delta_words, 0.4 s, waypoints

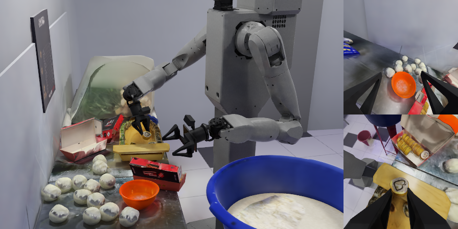R -129 753 1801, 37 81 -47, -84 7 -54, 32. L -7 641 1408, -90 19 -39, -43 -27 86, 89. Camera 919, 0 34 94, 100 0 0

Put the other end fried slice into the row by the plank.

R left 17 down 13 away 68 tipnear 18 cw 19 tipright 9 close 2 L right 0
